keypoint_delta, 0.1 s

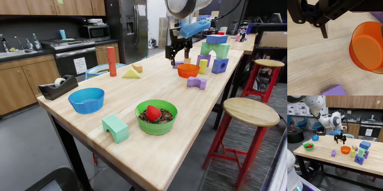R 176 189 678, 19 97 13, 81 -23 54, 89. Camera 276, -1 48 88, 100 2 0

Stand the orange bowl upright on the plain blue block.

R502508503524493515477506483
